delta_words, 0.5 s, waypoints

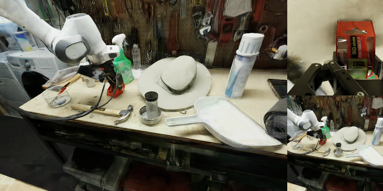R -168 341 596, 17 96 23, -80 0 60, 56. Camera 379, -4 56 82, 100 7 0

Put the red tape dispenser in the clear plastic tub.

R left 10 up 40 cw 1 close 40
